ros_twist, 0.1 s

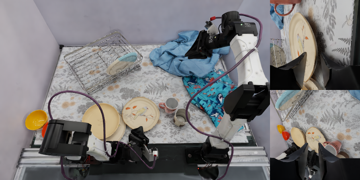R 402 -218 282, 42 61 -67, -1 -74 -67, 21. L 118 6 31, 65 -63 -43, -54 1 -84, 30. Camera -128 22 849, 52 2 -86, 0 -100 -2

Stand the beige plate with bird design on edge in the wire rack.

right_twist: {linear: {x: 0.000, y: 0.000, z: 0.000}, angular: {x: 0.00, y: 0.00, z: 0.00}}
right_gripper: {position: 0.022}
left_twist: {linear: {x: 0.028, y: 0.007, z: -0.026}, angular: {x: 0.01, y: 0.05, z: -0.01}}
left_gripper: {position: 0.030}
